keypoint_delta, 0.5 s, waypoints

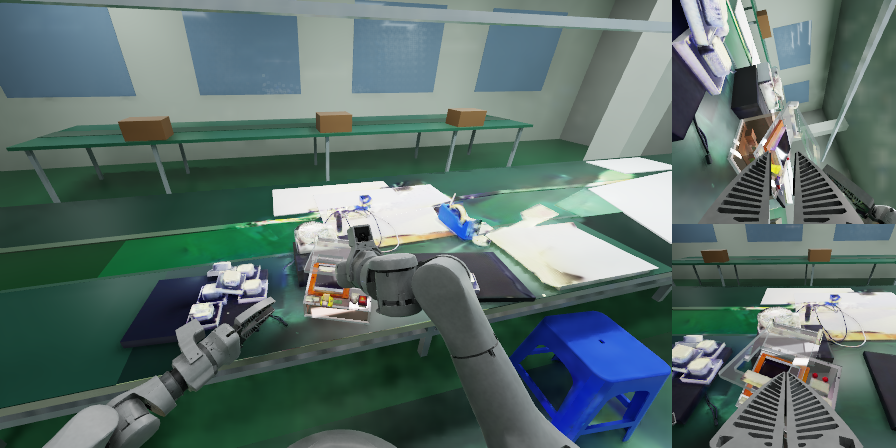R 26 459 579, -19 55 81, 97 0 23, 0. L -177 555 518, 59 -1 81, 17 -98 -13, 30. Base. Camera 685, 0 50 87, 100 -1 0

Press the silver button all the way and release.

R496571513503524481503524481 L544519517501505499502496498 B500500500
